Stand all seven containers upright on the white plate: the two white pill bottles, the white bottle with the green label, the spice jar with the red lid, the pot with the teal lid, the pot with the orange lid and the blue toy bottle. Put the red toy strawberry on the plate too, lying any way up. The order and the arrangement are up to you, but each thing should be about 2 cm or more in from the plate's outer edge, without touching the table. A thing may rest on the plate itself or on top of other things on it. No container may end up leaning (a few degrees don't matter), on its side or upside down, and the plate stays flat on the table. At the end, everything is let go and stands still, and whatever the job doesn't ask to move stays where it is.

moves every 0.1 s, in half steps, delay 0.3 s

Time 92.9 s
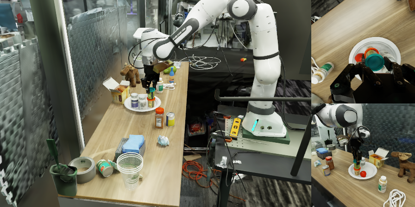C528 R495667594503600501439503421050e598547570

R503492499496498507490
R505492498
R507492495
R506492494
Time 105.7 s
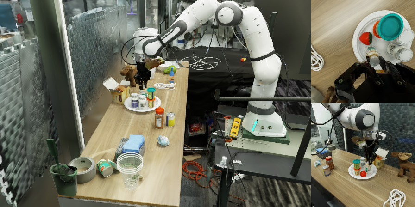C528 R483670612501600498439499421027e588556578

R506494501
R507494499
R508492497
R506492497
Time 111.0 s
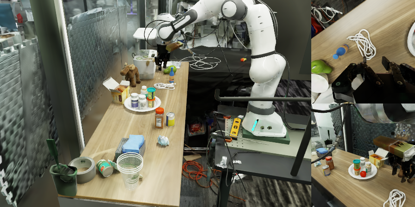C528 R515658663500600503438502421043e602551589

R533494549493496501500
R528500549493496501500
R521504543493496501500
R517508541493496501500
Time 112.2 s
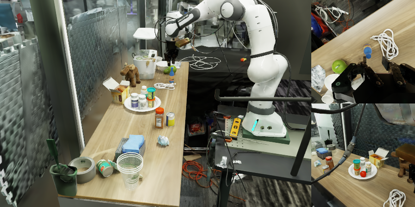C528 R529659681501600503439503421043e605553595

R501506512493496501500
R498504508495496502500
R495502504495496502500
R495500502495496502500
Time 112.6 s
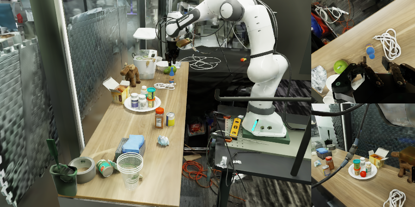C528 R530660684500600502439502421043e604554596

R493500501495496502500
R493500501495496502500
R495500502
R496500500
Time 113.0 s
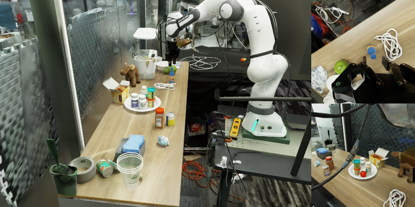C528 R530660684500600502439502421043e604554597

R496500498
R496500498
hold
hold
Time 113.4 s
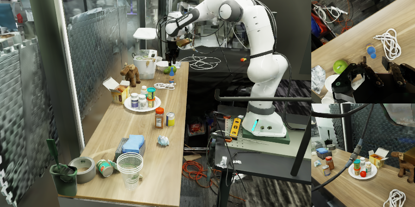C528 R529660684500600500440500420043e604555597

hold
hold
hold
hold
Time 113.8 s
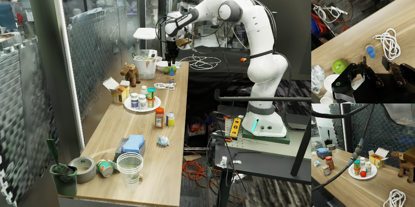C528 R529660684500600500440500420043e603556598

hold
R500514500
R497526501
R496536503
R495530504
R494528506
R493522505
R495520504
R496520503
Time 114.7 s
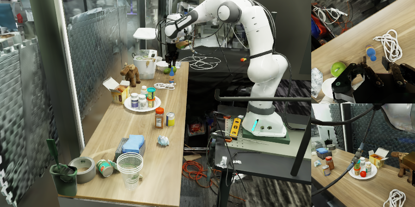C528 R530665684501600498440499420043e602557599

R497522501
R498524499
R498520499
R501514498
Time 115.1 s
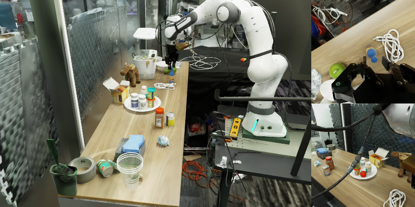C528 R529667684501600499440499420043e602558599

R501508498
R501504498
R501504498503502504460
R501504498503502504460
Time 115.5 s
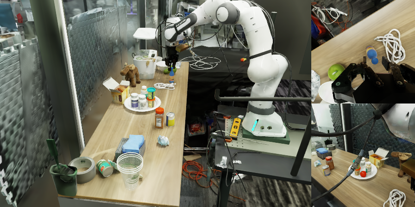C528 R529668684501600498440500420043e601558600

R501504498503502504460
R502500496502500501469
R504496497500500500478
R505496496500500500485
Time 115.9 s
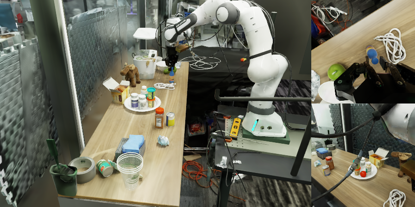C528 R529669684500600499440500420022e601558600

R505496496500500500485
R503496495500500500485
R502496496
R500496500
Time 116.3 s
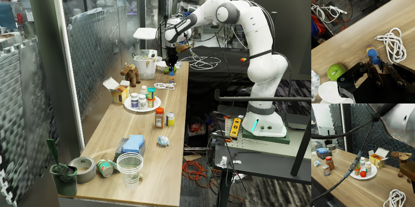C528 R529670684500600500440500420015e601558600

hold
hold
hold
hold
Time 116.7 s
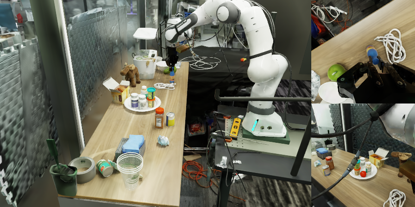C528 R529669684500600500440500420015e602557599

R505480496
R508458489
R501442476
R493432462
R475438444
R462446430
R460458429
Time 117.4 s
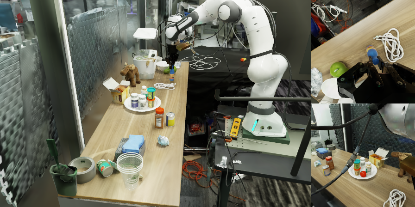C528 R529663683498600501440500420015e603555597

R461466425
R464470422
R466470419498502495490
R479476437500502496490
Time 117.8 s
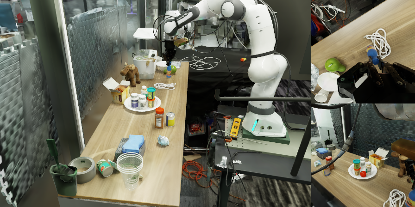C528 R521655672497600500441498419015e604551591

R479476437501502494490
R478474434501502494490
R472472424501502494490
R481478442501502494490
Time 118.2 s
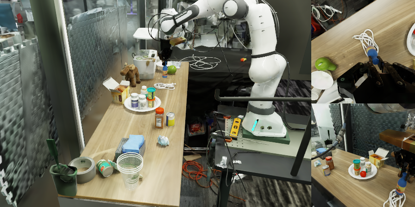C528 R516651663497600499441498420015e604549588

R480478440501502494490
R479478437502502492490
R472476429502502492490
R478480443504502493490
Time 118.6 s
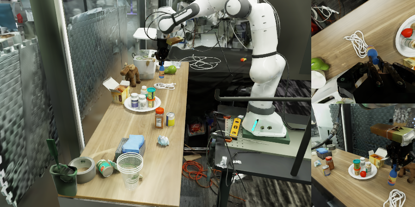C528 R510648653496600499441497420015e604547584

R477480440504502493490
R475480440504502493490
R471478430504502493490
R481482447504502493490
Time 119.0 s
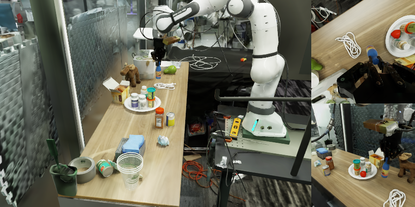C528 R505645643497600498440497420015e604546581

R477482445504502493490
R474482441504502493490
R467480433504502493490
R475482448504502493490
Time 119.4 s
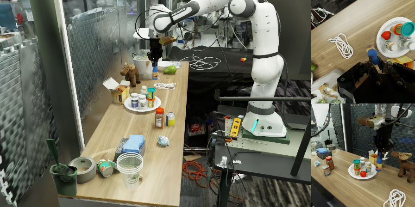C528 R499642633497600498440497420015e604545578

R472480447504502493490
R467480446503502495490
R458478437503502495490
R466482453506502494490
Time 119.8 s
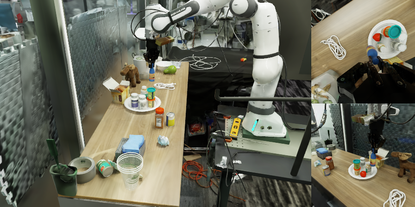C528 R495640622497600498440497420015e603545575

R464484449506502494490
R460488447506502494490
R460490447503502495490
R454498446503502495490
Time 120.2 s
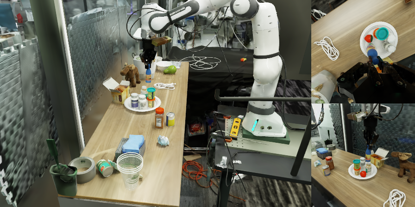C528 R490638612497600498440497420015e602545573

R449506451504502493490
R455532469504502493490
R462556487504502493490
R471582503503502495490
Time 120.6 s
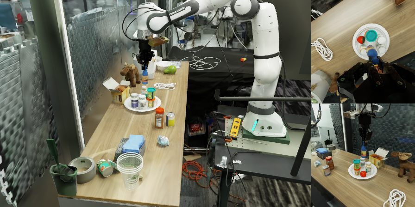C528 R484637601497600498441497420015e600546571

R476596512505502496490
R479598514
R487594511
R492582511
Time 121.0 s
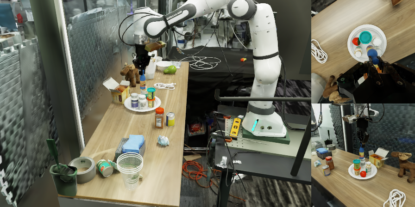C528 R482645599499600498441497420015e597548572

R494568511
R496556512
R495542513
R495536513
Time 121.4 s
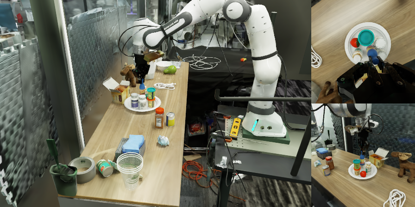C528 R482657599499600498441498420015e593551574

R495532513
R497532514
R498532512
R498532512
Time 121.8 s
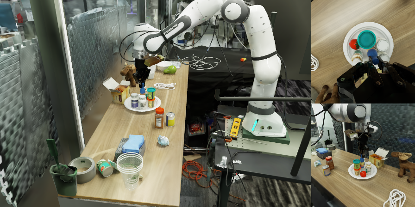C528 R482662598499600498441498420015e592552574

R498532512
R495528513
R494522515
R493516514
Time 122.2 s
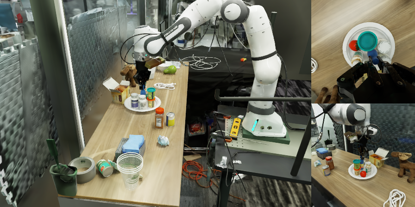C528 R483665598499600498441498420015e591552574

R493514514
R493512514
R492512511
R492508507
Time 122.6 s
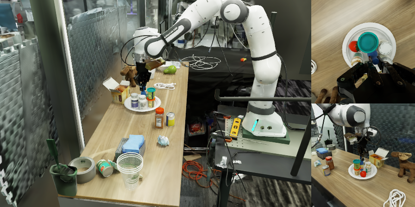C528 R483666598499600498440498420015e591552575

R491504504
R490498502
R493496501
R497496501
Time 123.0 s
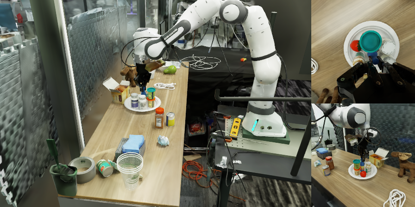C528 R483668600500600500440500420015e590553575

hold
hold
R504500500
R503500499
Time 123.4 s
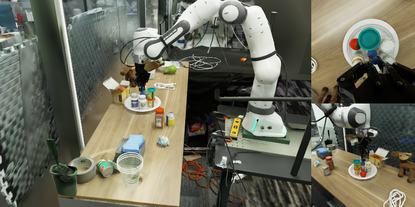C528 R482667600499600500440500420015e589553575

R504500497
R504500497
hold
hold
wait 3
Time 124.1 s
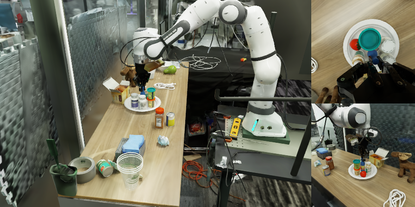C528 R482668600500600500440500420015e589554575

R500506500
R497512501
R497512501499500502514
R497510501499500502514
R496504503499500502514
R495500502499500502506
R503480499
